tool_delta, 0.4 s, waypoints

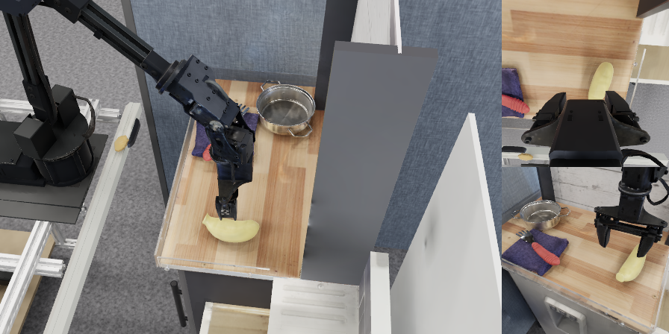R -32 638 458, 2 100 0, -5 0 -100, 55. Camera 711, 0 78 62, 100 0 0

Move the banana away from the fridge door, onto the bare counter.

R503525503499499530501
